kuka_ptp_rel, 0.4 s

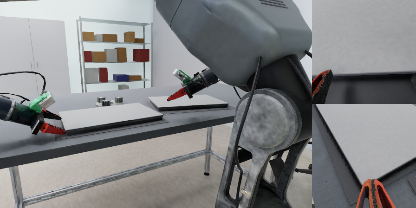R joints -33 143 -31 -112 -62 38, 153 10 88, 44 75 -49, 86 -51 0, 0. L joints 17 99 -90 96 -50 -17, 220 412 25, 19 -85 -49, -96 -5 -29, 75. Camera -509 451 254, 85 -48 -23, -49 -87 0

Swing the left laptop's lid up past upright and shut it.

L: PTP_REL {A1 -3.58, A2 -4.37, A3 5.49, A4 2.34, A5 0.51, A6 -4.84}
L: GRIP(75.5)
